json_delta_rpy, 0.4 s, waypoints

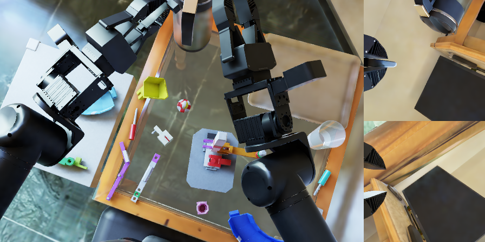R 522 43 462, 83 53 17, 52 -61 -60, 34. L 484 159 430, 89 -45 1, 17 36 92, 13. Camera 172 16 1086, 18 6 -98, 31 -95 0

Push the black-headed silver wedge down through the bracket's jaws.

{"right": {"position": {"x": -34.3, "y": 24.0, "z": 10.3}, "rotation": {"roll": -16.0, "pitch": -16.3, "yaw": 11.5}}, "left": {"position": {"x": 0.0, "y": -0.1, "z": -0.3}, "grip": 0.00}}
